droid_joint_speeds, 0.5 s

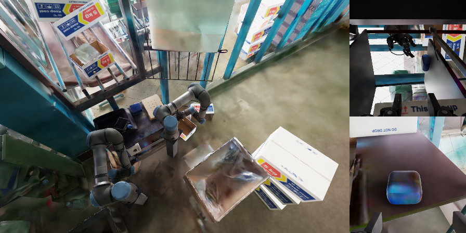R joints -18 0 90 54 69 12, 168 -529 340, 59 61 -52, 73 -68 3, 87. L joints 47 -8 133 -119 139 -86, 212 9 414, -7 -99 -8, 0 8 -100, 36. Camera -371 214 2070, 27 -41 -87, -84 -54 0

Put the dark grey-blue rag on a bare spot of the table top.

[0.01, 0.00, 0.03, -0.02, 0.02, 0.01, 0.00, 0.00, 0.00, 0.00, 0.00, 0.00, 0.00, 0.59]
